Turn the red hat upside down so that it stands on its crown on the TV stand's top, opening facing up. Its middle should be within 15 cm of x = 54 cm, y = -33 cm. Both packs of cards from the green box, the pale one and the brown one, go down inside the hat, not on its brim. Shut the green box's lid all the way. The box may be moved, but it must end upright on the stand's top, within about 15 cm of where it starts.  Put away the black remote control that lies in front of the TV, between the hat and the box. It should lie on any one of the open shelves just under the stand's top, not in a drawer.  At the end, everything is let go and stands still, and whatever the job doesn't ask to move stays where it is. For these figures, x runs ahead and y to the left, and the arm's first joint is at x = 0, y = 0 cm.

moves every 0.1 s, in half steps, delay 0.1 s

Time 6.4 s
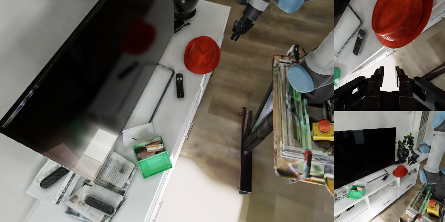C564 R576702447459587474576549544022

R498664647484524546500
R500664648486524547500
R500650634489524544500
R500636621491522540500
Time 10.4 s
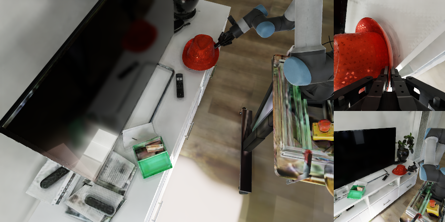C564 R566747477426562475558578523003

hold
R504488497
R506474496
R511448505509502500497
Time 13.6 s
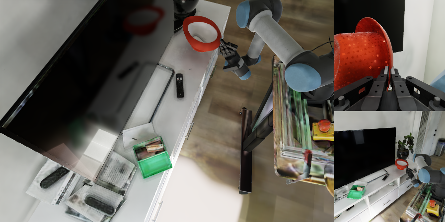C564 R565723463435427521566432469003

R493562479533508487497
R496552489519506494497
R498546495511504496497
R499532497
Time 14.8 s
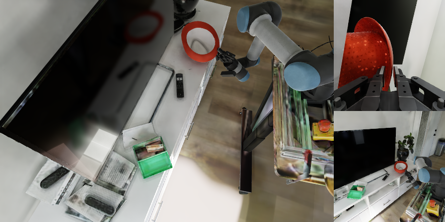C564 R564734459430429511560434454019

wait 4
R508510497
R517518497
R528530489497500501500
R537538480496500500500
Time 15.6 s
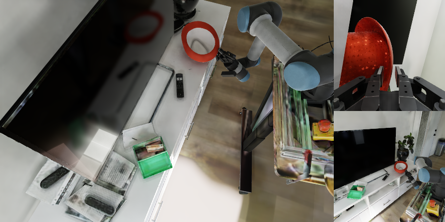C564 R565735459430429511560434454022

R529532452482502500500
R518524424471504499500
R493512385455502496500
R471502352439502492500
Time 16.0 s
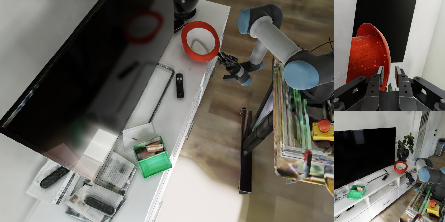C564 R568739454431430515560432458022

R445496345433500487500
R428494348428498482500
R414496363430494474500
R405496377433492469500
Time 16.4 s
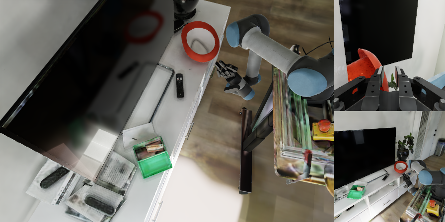C564 R563738436428438533557421477022

R384494375428492460500
R365490368424490451500
R346486356419492442500
R335484342415492433500
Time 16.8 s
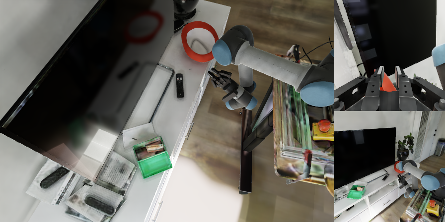C564 R549737422420462545545411506022

R334482330415496429500
R340478320415498424500
R357476321423502426500
R371474324428504429500
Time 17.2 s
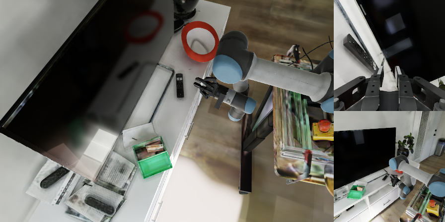C564 R528735404413504549519411541022

R398474346441506439500
R417474367451506446500
R432476386460506455500
R439476398464508460500
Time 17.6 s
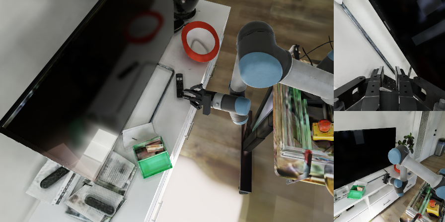C564 R514733385420540545497423563022

R439476398464508460500
R436474395462510459500
R435472392462512459500
R435470389461512456500
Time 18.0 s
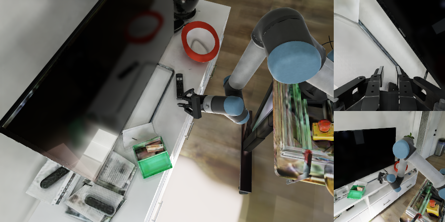C564 R506731373430560539486435575022

R428466375457516452500
R423462363453518446500
R417458347448522438500
R415454335446524433500
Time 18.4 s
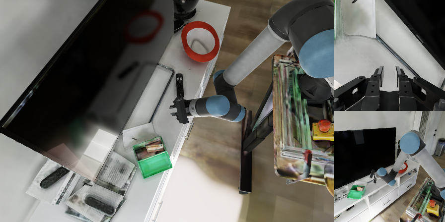C564 R497728359447579531480453586022

R413456325444528428500
R413458316445530426500
R419472326452528431500
R429488337459524439500
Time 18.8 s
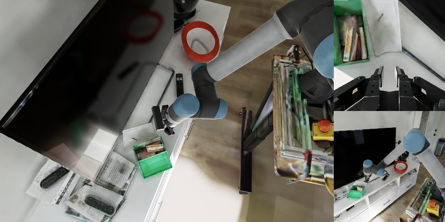C564 R486725340474595515480480596022

R446500370470518454500
R460508400479514465500
R477508435488508479500
R487506460493504487500
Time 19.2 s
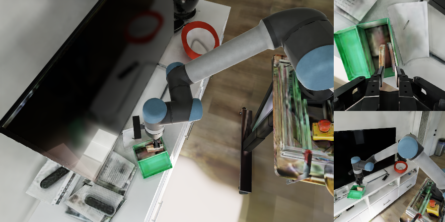C564 R479724323496600502486498599022

R494504477496502494500
R498502486
R500502491
R499502493
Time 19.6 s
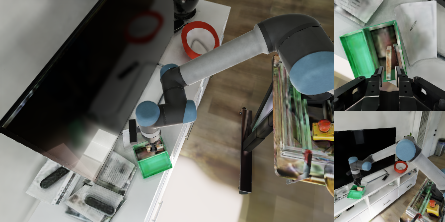C564 R478725320500600500488500599022

R500502496
hold
hold
hold
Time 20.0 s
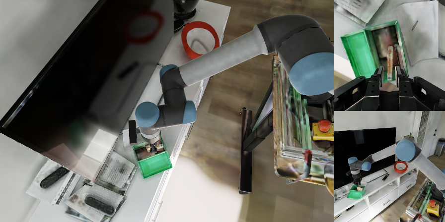C564 R478725319500600500488500599022

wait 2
R502510501
R504520502
R505532503
R505540503500498500500
R505544503
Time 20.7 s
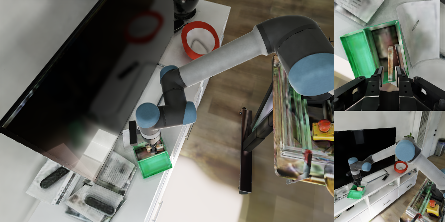C564 R478727319500600500488500599022

R504544502
R503542504
R503542504
R503536504
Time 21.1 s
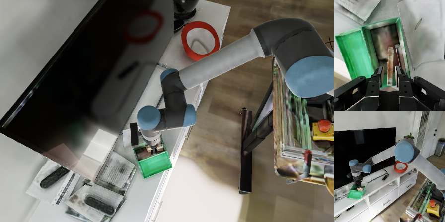C564 R478732319500600500487500599022

R503532504
R501524503
R501518503
R501512503
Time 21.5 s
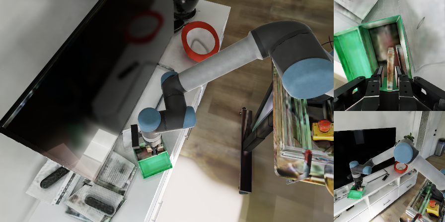C564 R478735319500600500487500599022

R501508503
R501504503
hold
R501502503500500500478
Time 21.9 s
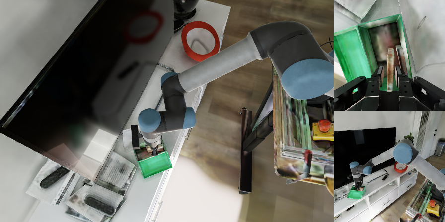C564 R478736319500600500487500599022

R501504503500500500478
R501502503500500500478
hold
R502502501501500498489
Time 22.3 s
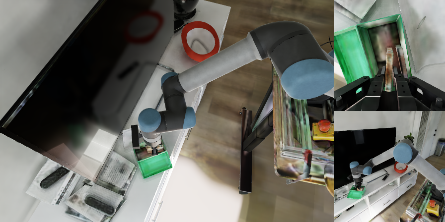C564 R478736320500600500487500599012

R502502501501500498488
R502502501501500498488
R502488501
R500472500
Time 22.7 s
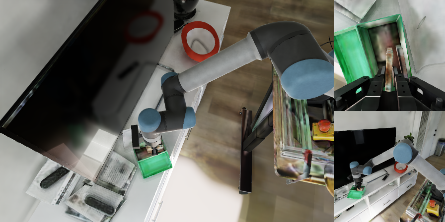C564 R478736320500600500487500599012

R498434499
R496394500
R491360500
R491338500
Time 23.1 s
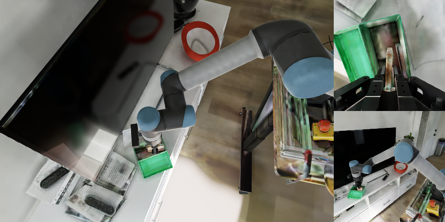C564 R479730320502600500487500599012

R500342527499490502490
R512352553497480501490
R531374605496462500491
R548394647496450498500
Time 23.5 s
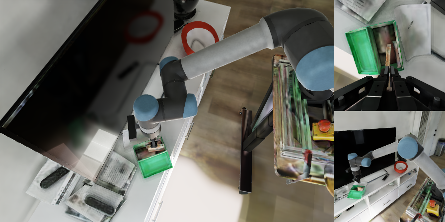C564 R479715323502600500483500599002

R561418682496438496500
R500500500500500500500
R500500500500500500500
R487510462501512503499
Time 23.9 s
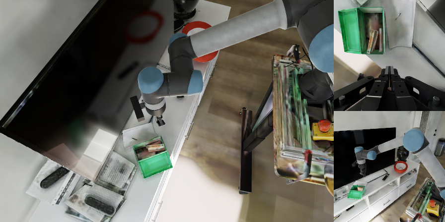C564 R484706338504600499466502594001

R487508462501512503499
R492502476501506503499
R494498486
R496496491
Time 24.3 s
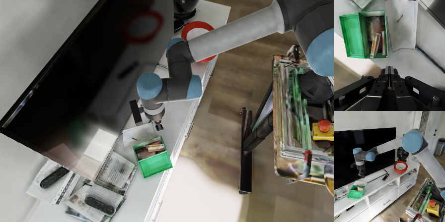C564 R483708334503600499470502595001

R496494494
R496494496
R497496496
R498496499
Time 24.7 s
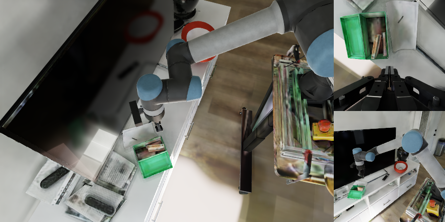C564 R482708333503600499471501596001

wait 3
R498508495500504500499
R497518487500506500499
R494544468500514500514
R489570450499520502509
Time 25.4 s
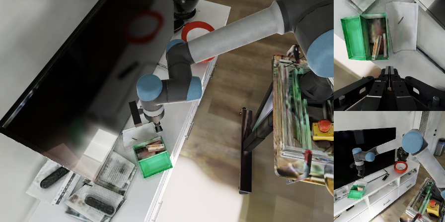C564 R482708333502600499472501596001

R487592436499526502517
R486604426501530503517
R486594435501526503507
R489578445501522503511
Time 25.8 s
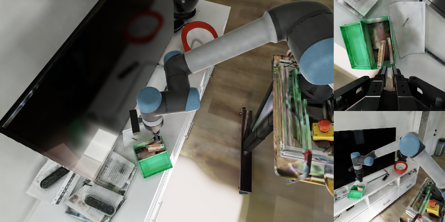C564 R480717326501600499481501598014

R494554463500516500500
R495534478500510500500
R499520488
R501512494
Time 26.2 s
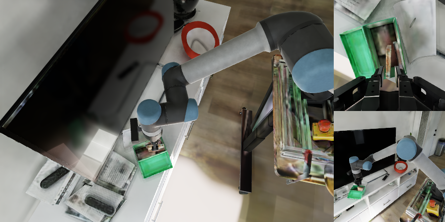C564 R479724321500600499488501599021

R502508496
R501506498
R501506498
R501504498
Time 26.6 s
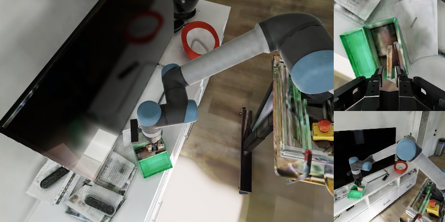C564 R479725320500600499489501599021

hold
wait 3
R500510500
R500520500
R502532501
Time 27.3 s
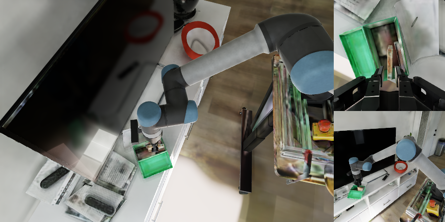C564 R479726320501600499489501599021

R502540501
R504542502
R504542502
R504542502
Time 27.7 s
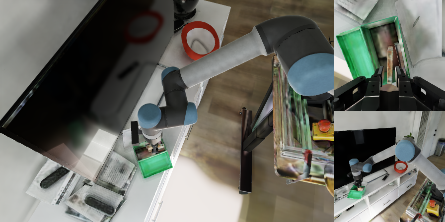C564 R479730320500600499489501599021

R504542502
R504538502
R504534502
R504524502
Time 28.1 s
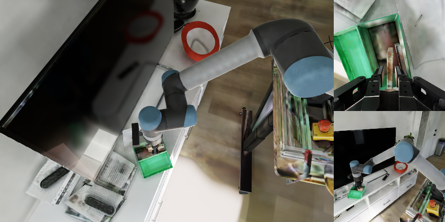C564 R479734320500600499489501599021

R504518502
R504512502
R504508502
R504506502
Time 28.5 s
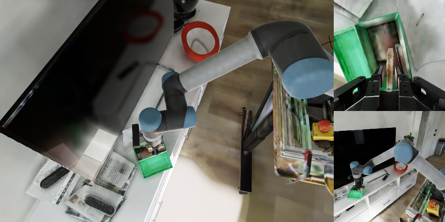C564 R479736320500600499489501599021

R504504502
R504504502500498500479
R504504502500498500479
R502502501500498500479
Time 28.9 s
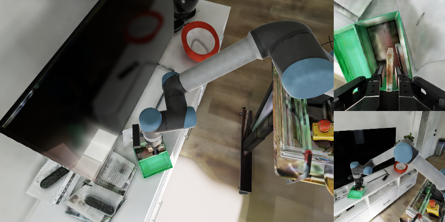C564 R479737320500600499489501599021

hold
R500500500500500500488
R500500500500500500488
R500486500500502500488
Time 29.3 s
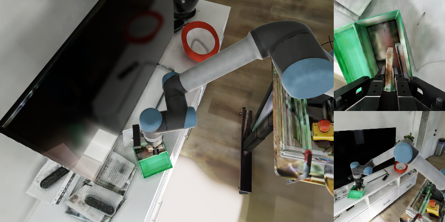C564 R480737320501600499489501599012

R498472499
R497432501
R494394499
R491360500
R490338502500498500490
R500342527500490500490
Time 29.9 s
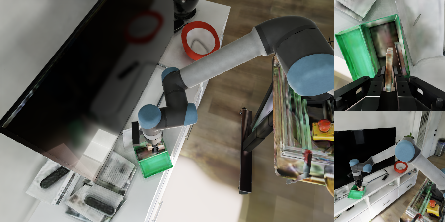C564 R480728320501600500489501599012

R510352552498480499490
R529374604496464498490
R544392645497450496490
R558416683496438494490
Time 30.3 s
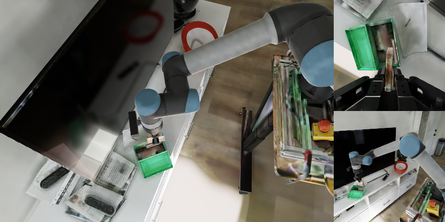C564 R481712326502600499481501598012

R570434709496432494490
R576450723497428492490
R581460732497426492490
R584470736497426492490
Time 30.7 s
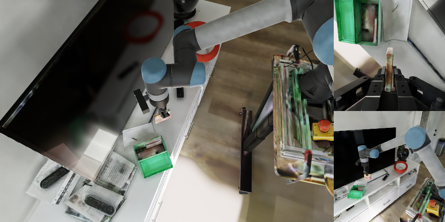C564 R489704349506600499455504589012

R585474737497426492490
R585478737496426494490
R585480737496426494490
R585482737496426494490
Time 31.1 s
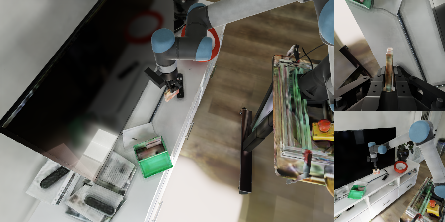C564 R499702377510600500430507571012

R586484740496426496490
R586486740497428496490
R589488739497428496490
R589490739497428496490
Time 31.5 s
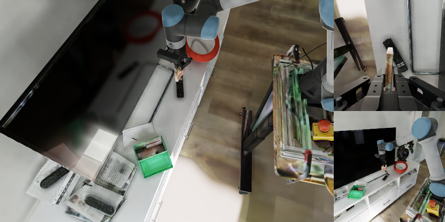C564 R509701406512599501412510546012

R589492739497426496490
R589498739499426497490
R590502737498426499490
R589518730498426499490
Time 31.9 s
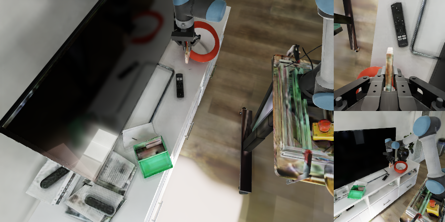C564 R519701434513599503402513517012

R586530722498428499490
R573554686498440499490
R560576653498450499490
R542598604498466499490
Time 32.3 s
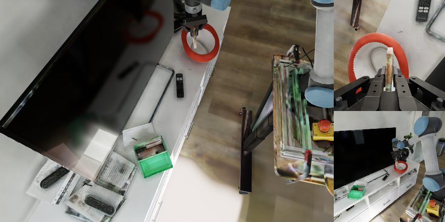C564 R529705460512599506402513488012

R526612564498478499490
R515616537500488500490
R508616520
R504596511
